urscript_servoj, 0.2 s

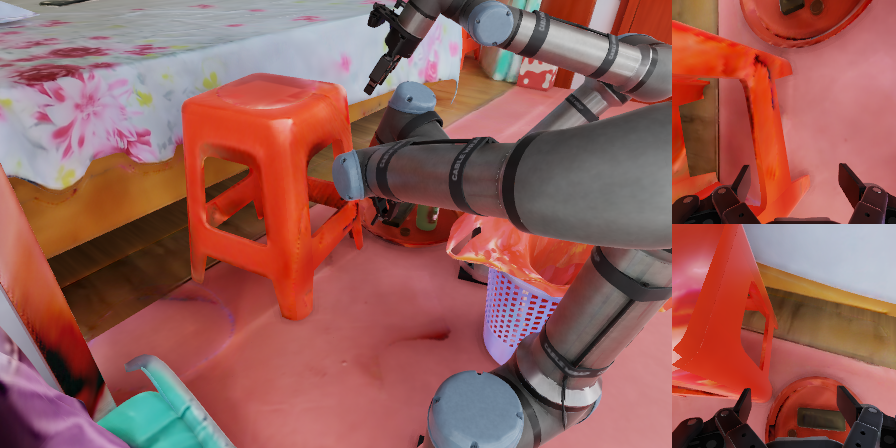R joints -73 -52 -113 -77 81 16, 370 -372 431, 50 -1 -87, -2 -100 0, 87. L joints -131 -82 -121 -46 97 66, 305 -98 238, 35 -16 -92, -89 25 -39, 87. Camera 49 693 761, 30 -77 -56, -93 -37 0
servoj([-1.2692, -0.9136, -1.9641, -1.3402, 1.4150, 0.2793]) # right
rq_move(1) # right
servoj([-2.2923, -1.4247, -2.1066, -0.7942, 1.6862, 1.1546]) # left
rq_move(1) # left

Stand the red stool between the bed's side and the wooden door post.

servoj([-2.2554, -1.5091, -2.1201, -0.6936, 1.6709, 1.0340]) # left
rq_move(2) # left
